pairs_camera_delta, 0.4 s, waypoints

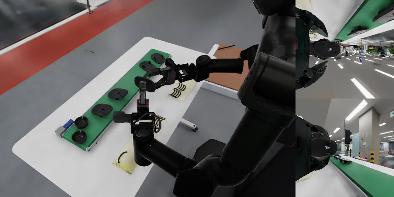R -19 -84 1003, -94 24 -24, 0 70 72, 60. L -25 -57 977, -3 -72 70, 0 -70 -72, 96. Camera 799, 0 -70 -72

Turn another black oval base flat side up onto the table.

R: position x=+0 y=-1 z=+0 rotation rx=+0.0 ry=+0.0 rz=+0.1 grip=-12 | L: position x=+12 y=-26 z=+23 rotation rx=+0.2 ry=-0.1 rz=-0.2
